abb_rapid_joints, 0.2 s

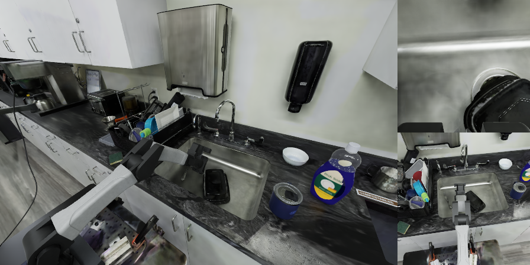R joints -6 170 127 -3 -1 -1, 630 -64 39, 68 -5 -73, -7 -100 0, 10. Camera 73 -404 721, 72 46 -52, 52 -85 -3
MoveAbsJ [-6.1,170.5,126.8,-3.0,-1.4,-1.5], vmax, fine, tool0;
g_MoveTo 9.9;

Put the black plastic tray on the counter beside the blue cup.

MoveAbsJ [-8.1,176.7,137.2,-4.8,-1.1,-1.2], vmax, fine, tool0;
g_MoveTo 11.2;
